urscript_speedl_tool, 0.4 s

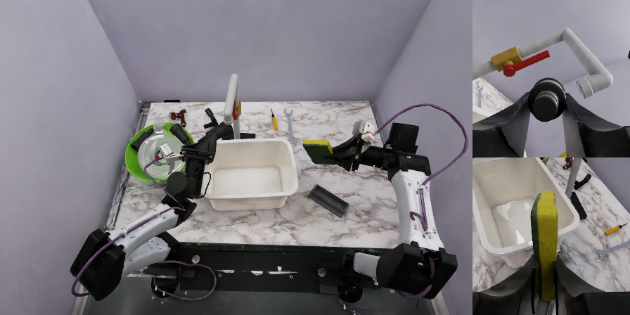R 265 674 431, -90 18 40, 38 -11 92, 13. L -97 651 487, 12 -31 94, 23 -92 -33, 36. Camera 974, -2 85 53, 100 3 0

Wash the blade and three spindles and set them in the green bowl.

speedl(in_tool([-0.001, 0.000, 0.000, 0.00, 0.00, 0.00]), a=5) # right
rq_move(255) # right
speedl(in_tool([0.032, 0.009, -0.017, -0.04, 0.05, -0.02]), a=5) # left
rq_move(255) # left
